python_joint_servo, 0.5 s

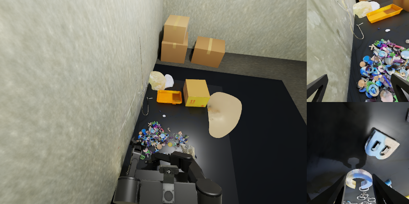R joints -38 -3 94 -51 -26 28 65, 306 48 45, 5 -16 -99, 98 21 2, 43. L joints -5 -11 -6 104 -6 -1 -32, 434 222 281, 92 0 -40, -13 -95 -29, 99. Camera -53 69 1472, 62 3 -79, 5 -100 0
right.servo_j([-0.666, -0.051, 1.638, -0.889, -0.457, 0.492, 1.133])
right.gripper.move(0.043)
left.servo_j([-0.088, -0.197, -0.106, 1.822, -0.101, -0.022, -0.565])
left.gripper.move(0.099)

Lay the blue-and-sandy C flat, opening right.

right.servo_j([-0.637, -0.084, 1.650, -0.795, -0.446, 0.484, 1.082])
right.gripper.move(0.036)
